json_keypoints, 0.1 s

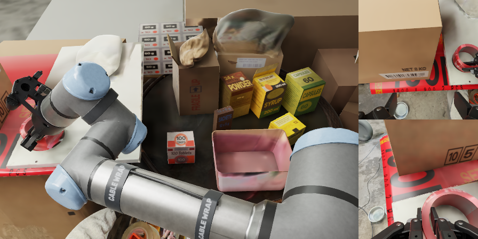R 470 398 283, 14 69 -71, 97 -23 -3, 18. L 371 546 452, 49 4 -87, 2 -100 -3, 88. Camera -4 7 848, 69 2 -73, 1 -100 -2
{"right": {"points": [452.8, 315.6, 368.1, 451.0, 402.7, 283.3, 488.0, 393.9, 282.1]}, "left": {"points": [312.4, 541.4, 556.7, 371.8, 492.1, 450.2, 369.9, 599.5, 453.7]}}

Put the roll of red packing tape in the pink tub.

{"right": {"points": [452.8, 315.8, 378.5, 459.8, 400.7, 293.4, 479.4, 396.0, 292.8]}}
